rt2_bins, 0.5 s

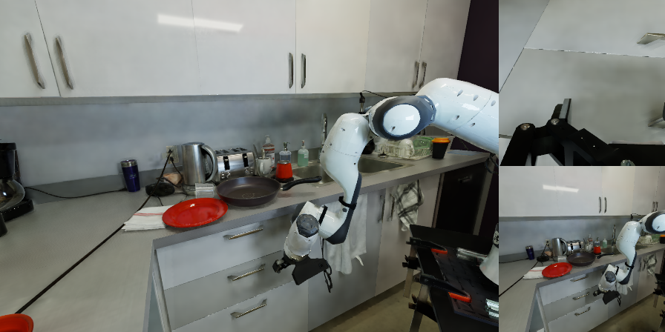R 618 38 -240, 34 -37 -86, 60 80 -11, 89. Camera 359 716 375, 51 -83 -23, -86 -51 -6

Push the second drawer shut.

1 128 128 128 128 128 128 0
